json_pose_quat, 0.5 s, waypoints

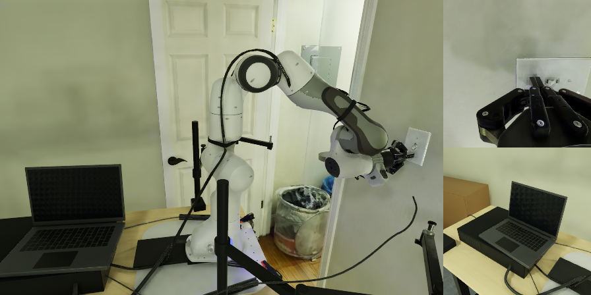R -55 -680 279, 13 -99 0, -1 0 100, 0. Camera -817 159 643, 92 -16 -35, -17 -98 0
{"arm": {"position": [-0.055, -0.680, 0.279], "rotation": [0.706, 0.705, 0.045, 0.049], "gripper": 0.000}}

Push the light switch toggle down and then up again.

{"arm": {"position": [-0.054, -0.681, 0.293], "rotation": [0.706, 0.705, 0.044, 0.044]}}
